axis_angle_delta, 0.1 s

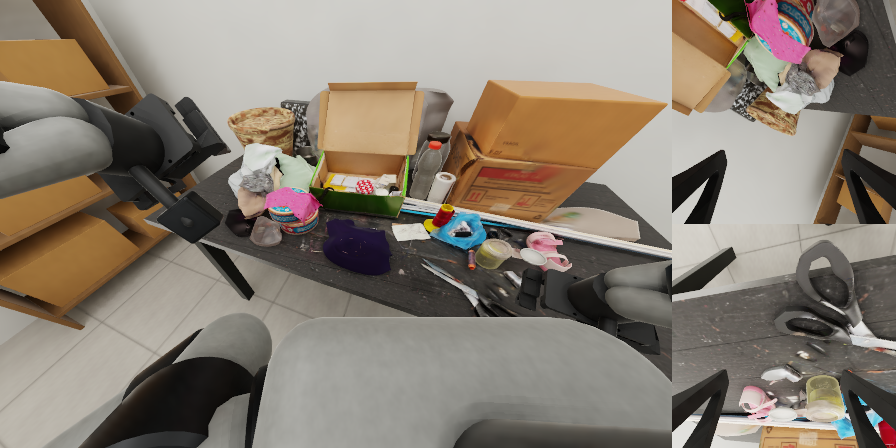R 187 -326 106, 18 -24 -95, 53 84 -11, 89. L 325 267 325, 79 0 -61, -35 82 -45, 89. Base. Camera 63 60 463, 70 1 -71, 0 -100 -1

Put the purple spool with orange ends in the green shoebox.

right position: 0.0 0.0 0.0; rotation: -0.45 0.27 -0.85 0.1
left rotation: 0.07 1.00 0.06 0.1; gripper: 8.9
base: 1.0 -0.1 0.6
